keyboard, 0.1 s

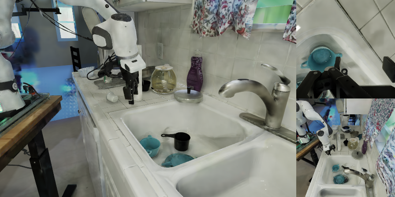R -66 302 784, 8 96 27, 21 -28 94, 68. Camera 367, 0 36 93, 100 0 0

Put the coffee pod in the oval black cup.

> a11 r2 w9 k1 e3 j1 x1
